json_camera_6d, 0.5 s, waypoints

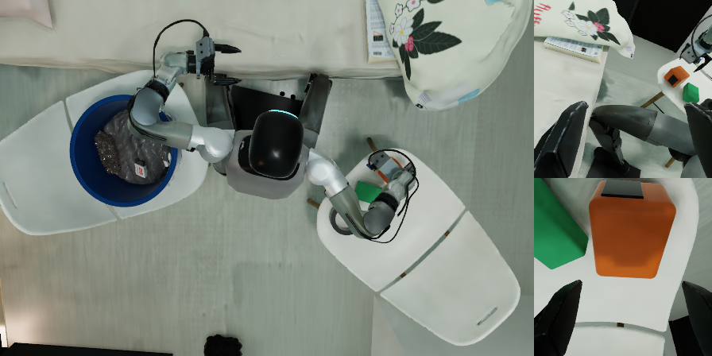R 418 1 1384, 21 -5 98, 70 -69 -19, 78. L -78 -299 1157, 99 -1 15, 4 98 -18, 77. Camera 1908, -1 18 -98
{"right": {"position": [0.418, 0.001, 1.384], "rotation": [-0.685, -0.720, 0.113, 0.697, -0.692, -0.189], "gripper": 0.078}, "left": {"position": [-0.078, -0.299, 1.157], "rotation": [0.147, -0.188, -0.971, 0.038, 0.982, -0.185], "gripper": 0.077}}

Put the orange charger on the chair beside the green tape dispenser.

{"right": {"position": [0.418, -0.003, 1.381], "rotation": [-0.683, -0.723, 0.103, 0.698, -0.688, -0.201], "gripper": 0.078}, "left": {"position": [-0.078, -0.299, 1.157], "rotation": [0.147, -0.188, -0.971, 0.037, 0.982, -0.185], "gripper": 0.078}}
